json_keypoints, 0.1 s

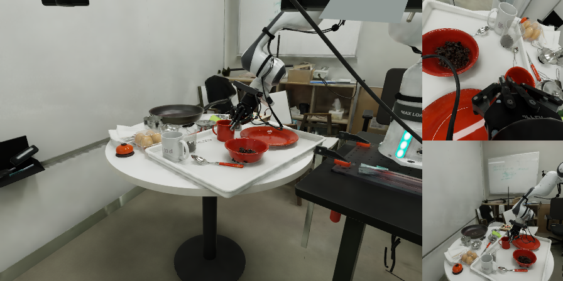R 613 -6 75, 24 60 -76, 97 -10 23, 9. Camera -42 846 408, 63 -69 -35, -74 -67 0
{"arm": {"points": [583.9, -78.6, 165.9, 598.6, -4.8, 71.3, 626.8, -7.6, 78.0]}}

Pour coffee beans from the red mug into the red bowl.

{"arm": {"points": [583.3, -76.7, 163.2, 602.0, -3.5, 69.5, 621.4, -5.4, 74.0]}}
